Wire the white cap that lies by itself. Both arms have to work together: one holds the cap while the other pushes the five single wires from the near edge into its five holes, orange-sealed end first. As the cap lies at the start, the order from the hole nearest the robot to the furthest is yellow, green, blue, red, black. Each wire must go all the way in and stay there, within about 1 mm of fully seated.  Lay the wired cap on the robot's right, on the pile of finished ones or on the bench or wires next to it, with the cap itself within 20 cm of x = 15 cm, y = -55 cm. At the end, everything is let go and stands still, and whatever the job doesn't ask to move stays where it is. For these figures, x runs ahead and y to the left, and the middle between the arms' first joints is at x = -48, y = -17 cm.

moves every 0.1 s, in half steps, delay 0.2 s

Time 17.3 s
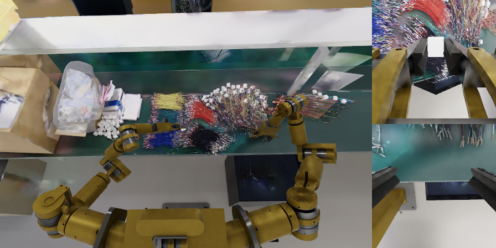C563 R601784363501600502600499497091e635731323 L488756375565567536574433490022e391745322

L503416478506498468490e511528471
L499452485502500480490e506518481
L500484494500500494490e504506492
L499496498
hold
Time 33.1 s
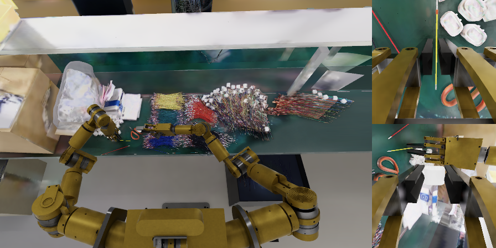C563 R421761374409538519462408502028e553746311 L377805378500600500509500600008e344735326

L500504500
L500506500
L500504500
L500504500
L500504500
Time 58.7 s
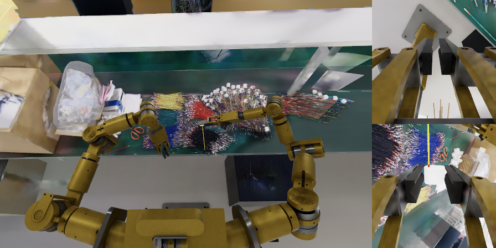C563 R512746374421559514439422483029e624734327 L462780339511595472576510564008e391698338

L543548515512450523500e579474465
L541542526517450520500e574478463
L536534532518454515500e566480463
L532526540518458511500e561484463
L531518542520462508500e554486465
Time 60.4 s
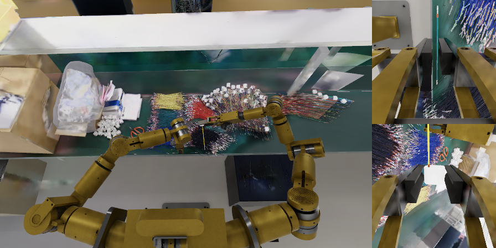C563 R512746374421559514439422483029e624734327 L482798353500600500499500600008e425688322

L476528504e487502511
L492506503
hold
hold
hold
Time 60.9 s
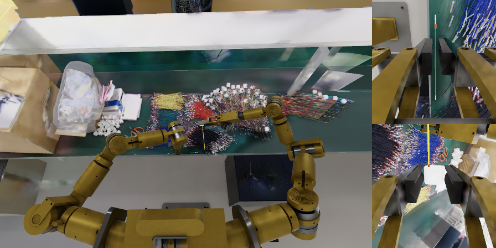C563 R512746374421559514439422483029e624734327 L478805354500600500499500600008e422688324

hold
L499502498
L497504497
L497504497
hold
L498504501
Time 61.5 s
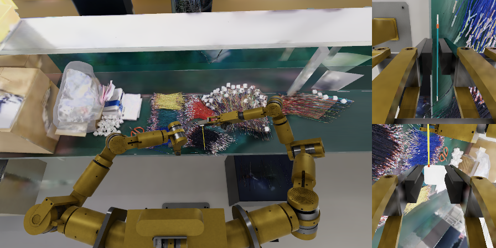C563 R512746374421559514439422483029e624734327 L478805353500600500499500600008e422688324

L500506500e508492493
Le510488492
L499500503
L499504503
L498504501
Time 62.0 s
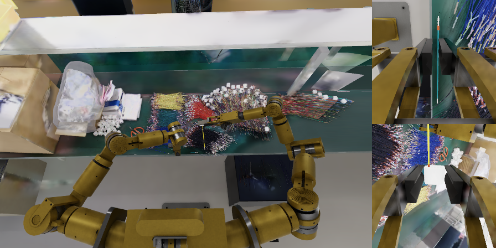C563 R512746374421559514439422483029e624734327 L477806353500600500499500600008e423687323

hold
L500504500
hold
L500504500e510492492
L500504500e510492492
L500500500
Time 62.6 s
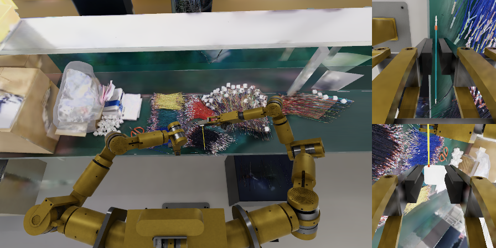C563 R512746374421559514439422483029e624734327 L477807353500600500499500600008e423687323

L500500500
hold
hold
L500502500
L500504500
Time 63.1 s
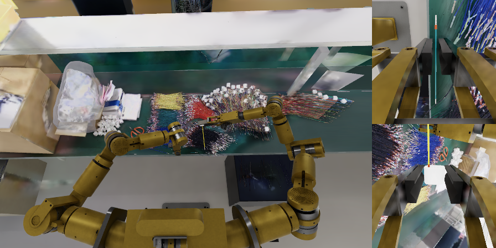C563 R512746374421559514439422483029e624734327 L478807353500600500499500600008e424686322

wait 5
L500502500500500500495
L500502500500500500495
L499502498500500500495
L501498497
hold
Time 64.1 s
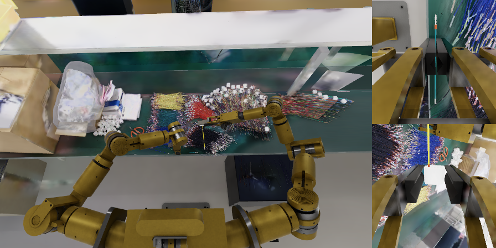C563 R512746374421559514439422483029e624734327 L478807354500600500499500600001e424686322

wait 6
L492498501
L483496499
L475494502
L472496503
L477496501
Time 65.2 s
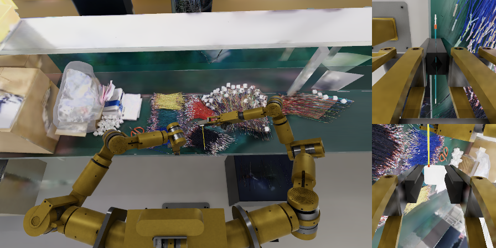C563 R512746374421559514439422483029e624734327 L476807353500600500499500600000e423684323

L480492503e493472498
L480492503e497470497
L479490507
L482456504
L484422503
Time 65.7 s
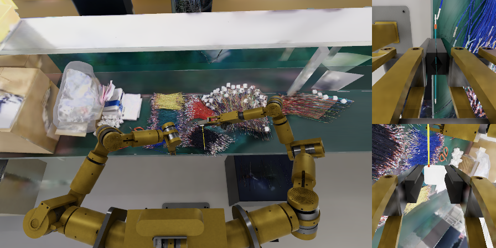C563 R512746374421559514439422483029e624734327 L470806352500600500500500600001e419678324

L496444506
L500482506e503482491
L501498502e508494493
hold
hold
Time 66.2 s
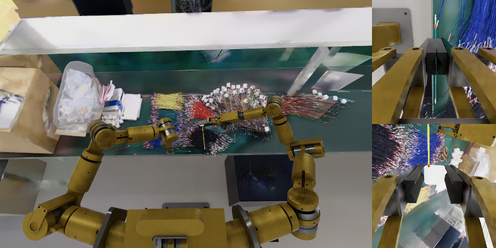C563 R512746374421559514439422483029e624734327 L467796352500600499499501600001e416670324

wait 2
L500500494498502501500e498500501
L499502479496508499500e494504506
L500502462491516499500e483506512
L496498444485526499500e477512518
L498494431482534496500e470518523
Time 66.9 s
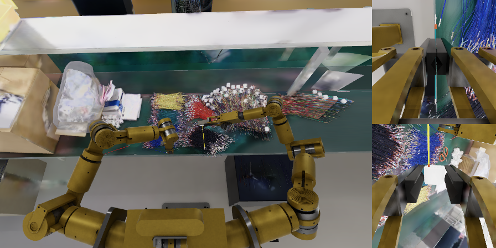C563 R512746374421559514439422483029e624734327 L468796350500600498504502600001e415670324

L497488423479540494500e463522527
L494480420478544492500e456528532
L495472423481548487500e448532532
L492464431482554483500e440536535
L487456443482556479500e436544534
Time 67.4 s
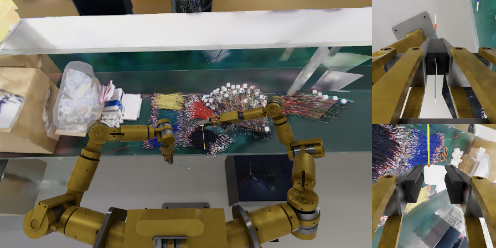C563 R512746374421559514439422483029e624734327 L467792332501598482540517590001e407675330

L485450461487554475500e429548532
L480448479492552471500e425552529
L476446498496552470500e424558524
L468446517502548468500e422562520
L462450532506542468500e418564513
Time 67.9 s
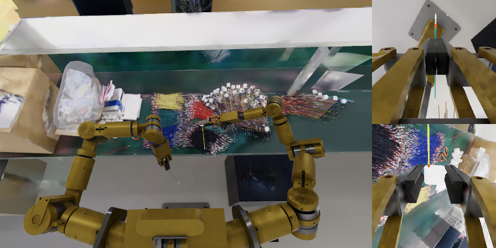C563 R512746374421559514439422483029e624734327 L462779322508595470583510555001e389687338

L455454547511536469500e420562508
L448458560515532470500e420562501
L436462568518526473500e422562494
L429468570521520476500e425560489
L425474572521516480500e430554486
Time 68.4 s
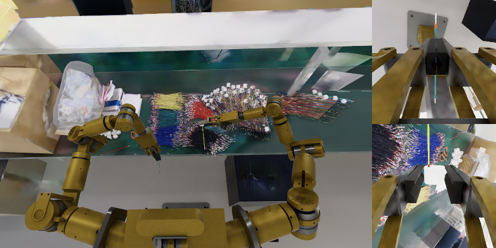C563 R512746374421559514439422483029e624734327 L450767334523594475597481518001e370702340

L420478569520510485500e437548483
L419482561519506487500e443546481
L422488551518504490500e449540479
L430492542515502493500e456532481
L440494535513500496500e465526484
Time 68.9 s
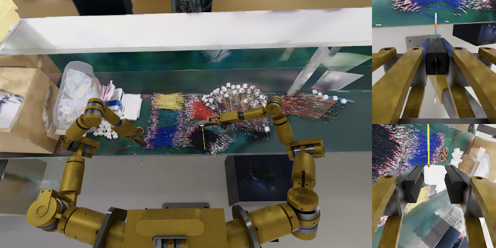C563 R512746374421559514439422483029e624734327 L430760352534593490594465500001e354714337

L453496524509500497500e477518487
L472498511e487512492
L491500503e495504497
hold
hold
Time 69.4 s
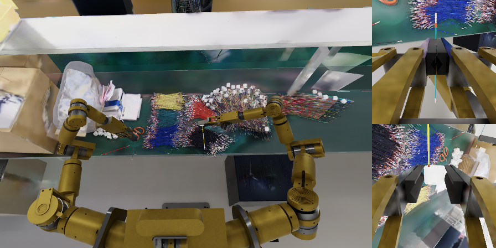C563 R512746374421559514439422483029e624734327 L418759358537593498593463496000e347720334

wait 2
R492500507501502502490e496504499
R467498520500504506490e475514502
R431496534498506513490e447526505
R396498543494506521490e419536504
R372506545492508522490e395542501
R351514539491510522490e375542493
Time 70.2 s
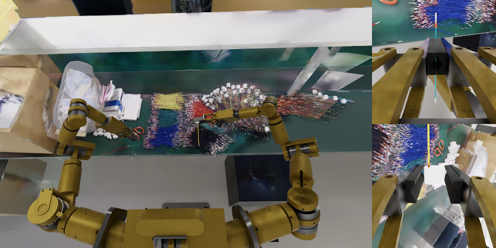C563 R503746381418554517444419486028e616737327 L418759358537593498593463496000e347720334

R331522525489508523490e364540484
R321532507487506519490e356532474
R315538484488504515490e353522465
R318538460489502510490e358512455
R326534440492500507490e370504451
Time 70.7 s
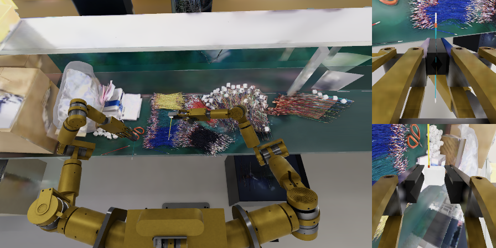C563 R464752391411541522458409497028e586746324 L418759358537593498593463496000e347720334

R344526430494498506490e388496449
R370520426495496504490e409492455
R401514436496496501490e431490464
R439504457e459492478
R474500479e484498491
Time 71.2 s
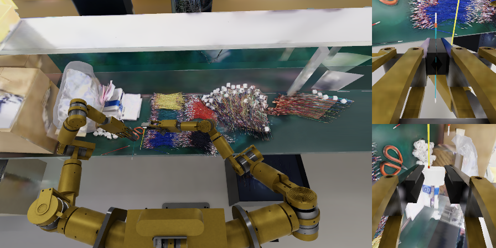C563 R426761378410538521462408502028e558747313 L418759358537593498593463496000e347720334

R494500494
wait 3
L503502501
L507506502
L509506501
L508506499
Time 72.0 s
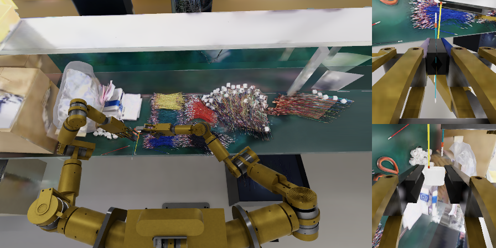C563 R421761374409538519462408502028e553746311 L418759359537593498593463496000e347720334

L506504500
L506504500
L506504500
L504504501
L504502501
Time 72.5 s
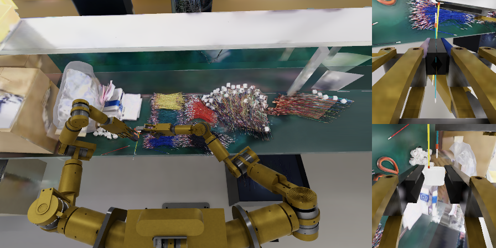C563 R421761374409538519462408502028e553746311 L419760359537593498593463496000e348721334

L504502501
L504502501
hold
L501500502
L501500504
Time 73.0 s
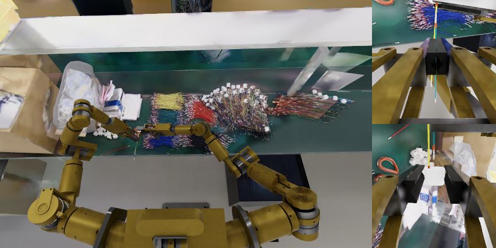C563 R421761374409538519462408502028e553746311 L420761359537593498593463496000e348721334

L501500504
L499500504
L499500504
L500500506
L499500504
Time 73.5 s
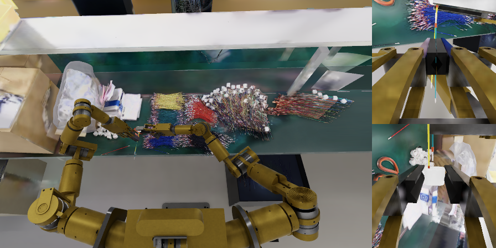C563 R421761374409538519462408502028e553746311 L420762360537593497593463496000e349721334

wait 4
L503500501
L504500501
L504498501
L504498501
L503500503
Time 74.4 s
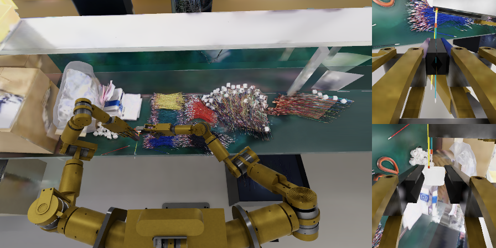C563 R421761374409538519462408502028e553746311 L421762360537593497593463496000e349721334

L501500504
L499500504
L499500504
L499500504
L502500506
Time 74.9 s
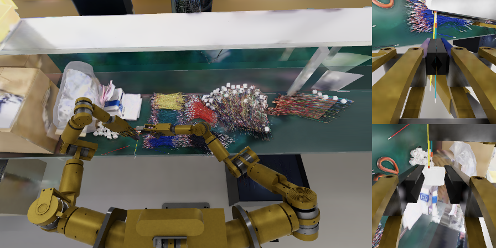C563 R421761374409538519462408502028e553746311 L421762361537593497593463496000e350720334

hold
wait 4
L498500501
L497500503
L499500504
L499500504
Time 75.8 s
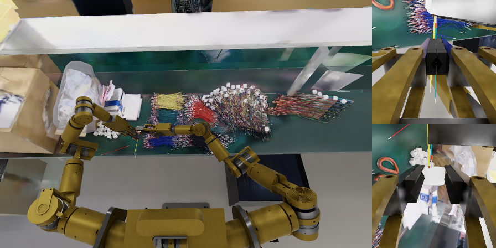C563 R421761374409538519462408502028e553746311 L421762362537593497593463496000e350720335

L499500504
L500500506
L500500506
L501500504
L499500504
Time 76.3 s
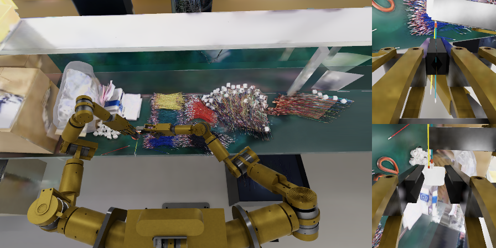C563 R421761374409538519462408502028e553746311 L421762363537593497593463496000e350720335

L499500504
L499500504
L499500504
L500500506
L500500506
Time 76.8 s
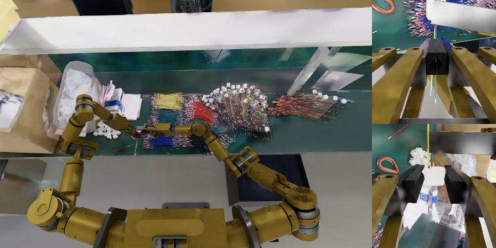C563 R421761374409538520462408502028e553746311 L421761364537593497593463496000e350719335

L499500504
L499502504
L499502504
L499500504
L499500504
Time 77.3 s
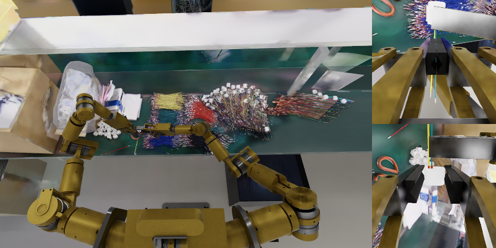C563 R421761374410538520462408502028e553746311 L421762366537593497593463496000e351719335

L500500506
L500500506
hold
hold
L500500500
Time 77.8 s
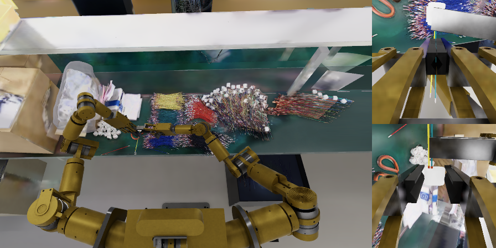C563 R421761375410538520462408502028e553746311 L422762367537593497593463496000e351718336

hold
hold
hold
L500500500500500500510
L500500500500500500510
L501500502500500500508
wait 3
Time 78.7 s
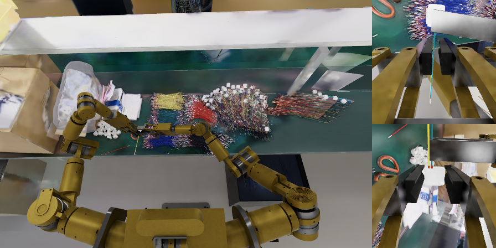C563 R421761375410538520462408502028e553746311 L422762367537593497593463496008e351718336

hold
hold
L485468492
L472436486
L482452496
L496482501
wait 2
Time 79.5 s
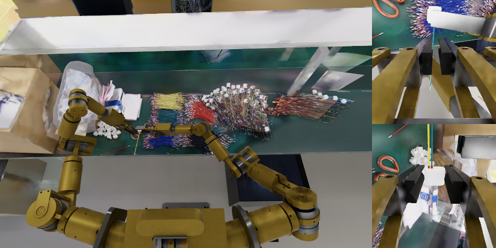C563 R421761375410538520462408502028e554746311 L418753366537593498593463496008e350713337

R511498509e508502506
R546492529e532506519
R589484552e562510534
R631474570504502499490e593510545
R661468571507502496490e618508551
R677464557510500492490e635500550
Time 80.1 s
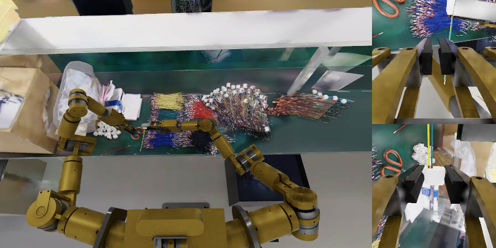C563 R432758380409537518462407502028e562747315 L418753366537593498593463496008e350713337

R683462538513498487490e644488545
R680468515512496485490e642480535
R667474495511494484490e633474525
R642484484509494482490e614470514
R609490485508496485490e587472509
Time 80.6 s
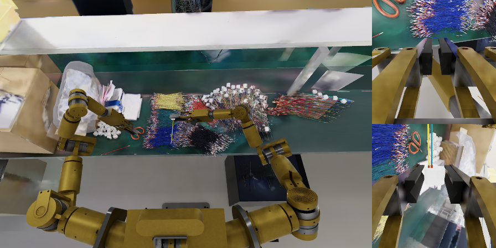C563 R475748386411543518455411493028e594745326 L418753366537593498593463496008e350713337

R568496490505498490490e554482503
R529498499e523492501
R507500502
hold
hold
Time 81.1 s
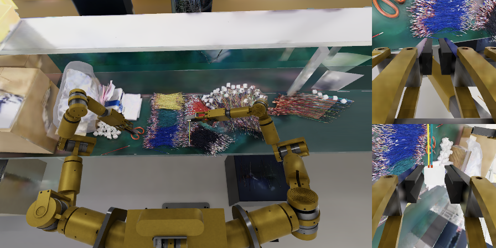C563 R494746383415550517448416488028e610740328 L418753366537593498593463496008e351713337

hold
L503502501498498501500e503502501
L508510504497492503500e511506503
L515522506495484504500e522512503
L521532506492478507500e533518504
L529542505489474510500e546520506
L537550504487468511500e558524504
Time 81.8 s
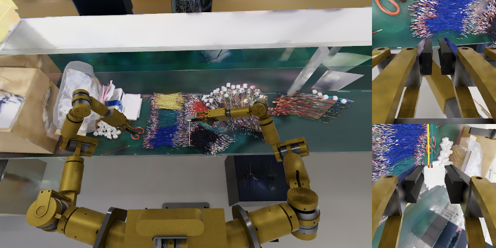C563 R494746383415550517448416488028e610740328 L420756367535594498593465506008e354715337

L542556499485462513500e563530500
L545562495485460513500e571532497
L548564492486458515500e575536492
L550566485486456515500e578538487
L552566478491456516500e578538482
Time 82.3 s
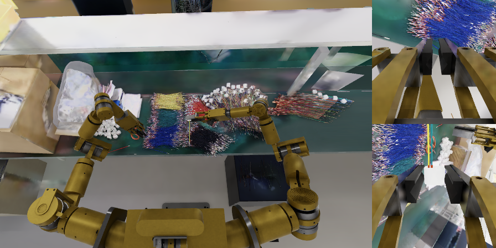C563 R494746383415550517448416488028e610740328 L429769369525597498588478543008e369722337

L552564474491456516500e578538476
L551562470492456515500e579536471
L548556467494456515500e574534469
L547550463496462514500e569530466
L543544465497464511500e564526466
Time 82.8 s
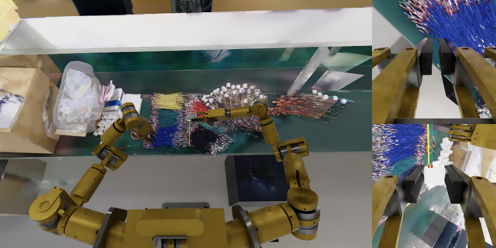C563 R494746383415550517448416488029e610740328 L440785365512599499561494579008e388730332

L537538466499468511500e556524466
L531532466501474508500e549520469
L527522472500478506500e537516473
L520516478499484504500e529508480
L513508487501492504500e517504488
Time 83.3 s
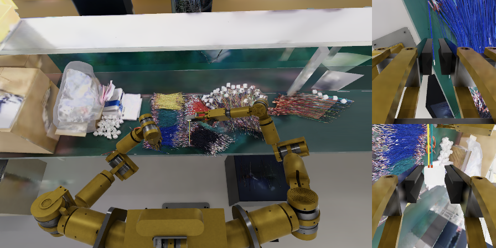C563 R494746383415550517448416488029e610740328 L449795357502600500533499594008e402736324

L506504494e507502496
hold
hold
hold
hold
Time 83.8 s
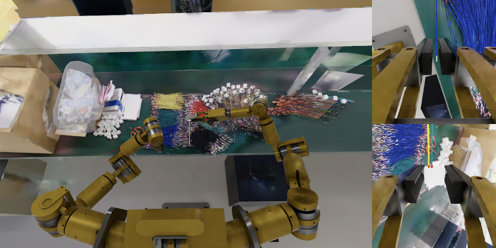C563 R494746383415550517448416488029e610740328 L451797355500600501528500596008e405738322

L497516503e493510498
L490548508500498500500e482526491
L485556505e478530491
L485532501e485518494
L494508500
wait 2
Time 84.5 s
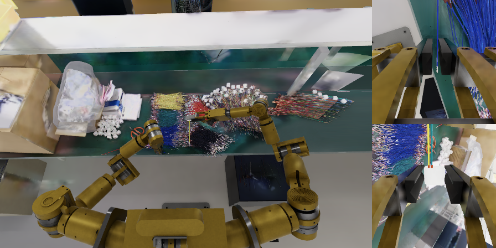C563 R494746383415550517448416488029e610740328 L449805356499600500527500596008e403742320

hold
L504500501e502498499
L513500500e508494499
L516500499e510494499
L510500499e506496500
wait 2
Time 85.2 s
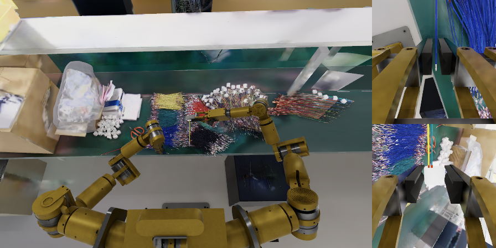C563 R494746383415550517448416488029e610740328 L451805356499600500527500596008e404741320

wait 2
L498502501
L499504503
L500504500
L500504500e483494512
L500504500e480492515
L492504507
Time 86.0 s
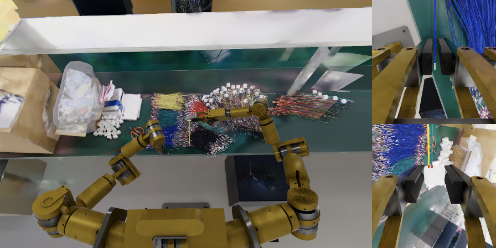C563 R494746383415550517448416488029e610740328 L451806355499600500527500596008e404741320

L497504503
hold
L500504500
L500506500e486494509
Le485492511
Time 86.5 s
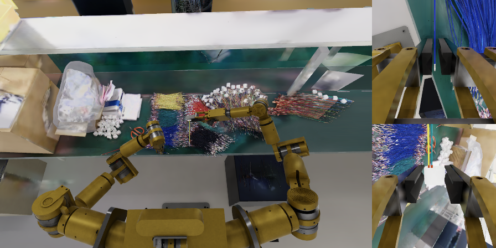C563 R494746383415550517448416488029e610740328 L451807356499600501527500596008e402740322

L493502504
L500500500
L500500500
hold
hold
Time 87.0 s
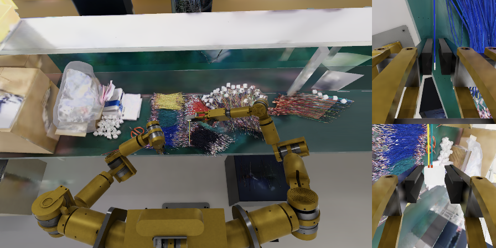C563 R494746383415550517448416488029e610740328 L452807356500600501527500596009e400739324

L500502500
L500504500
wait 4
L500502500500500500495
L499502498500500500495
L497500499500500500495
hold
L497498499
hold
hold
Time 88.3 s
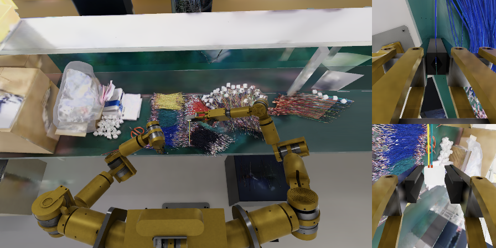C563 R494746383415550517448416488029e610740328 L452807356500600501527499596001e400739324

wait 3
L503500501500498500500
L504500501500494500500
L504500499500494500500
L504500499
L504498499500492500500
